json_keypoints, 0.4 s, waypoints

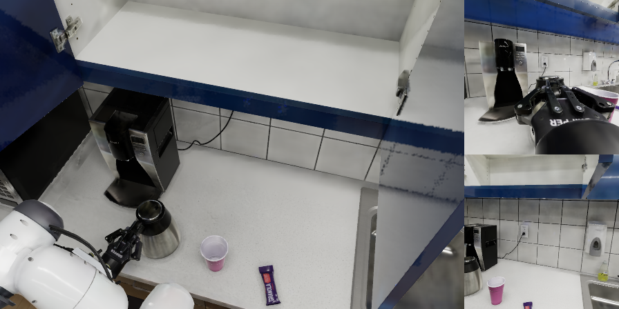R 358 245 179, 93 -27 24, -28 -96 0, 22. Camera -174 -223 1270, 63 18 -76, 28 -96 0
{"arm": {"points": [246.0, 277.8, 149.1, 363.6, 265.5, 178.5, 352.0, 225.4, 178.5]}}

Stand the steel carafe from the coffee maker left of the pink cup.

{"arm": {"points": [244.5, 276.5, 146.9, 359.9, 255.8, 175.3, 352.9, 231.8, 175.4]}}
